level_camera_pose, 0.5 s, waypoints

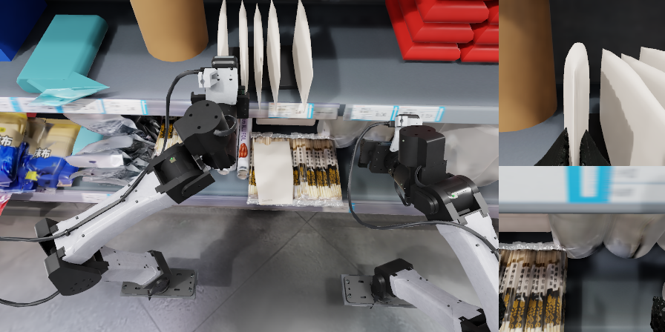R 312 606 416, 3 55 84, 100 2 -5, 94. L -58 415 461, -1 -9 100, 100 3 2, 7. Camera 915, -1 86 51, 100 1 0
R578651354503555584600502495094 L486604365499491600600503502007

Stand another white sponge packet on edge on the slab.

L487604365502489599600502498000
